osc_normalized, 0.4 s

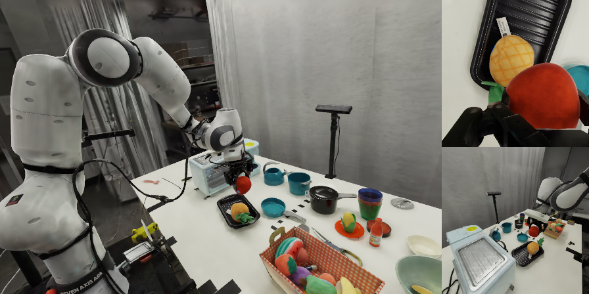R 582 54 184, 10 5 -99, 99 0 10, 70. Camera 121 -551 636, 51 80 -33, 80 -58 -16

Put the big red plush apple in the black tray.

[0.055, 0.335, -0.040, -0.023, 0.066, -0.223, 0.31]
